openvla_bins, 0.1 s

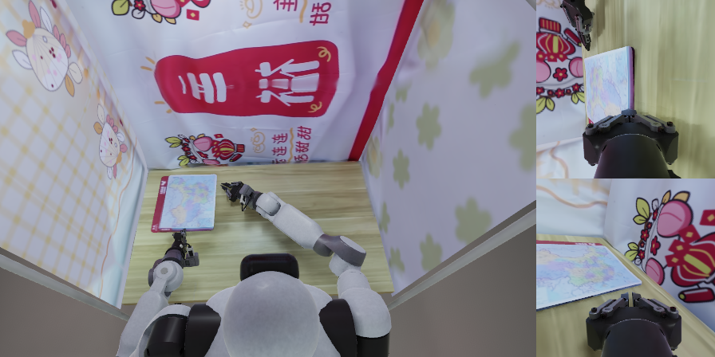R -206 29 1401, -71 -27 65, 51 -83 21, 8. L -344 211 1288, -6 -36 93, 6 93 36, 0. Camera 1203, 0 -55 -84

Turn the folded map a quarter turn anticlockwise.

129 139 118 143 133 109 34 116 124 126 126 128 128 0
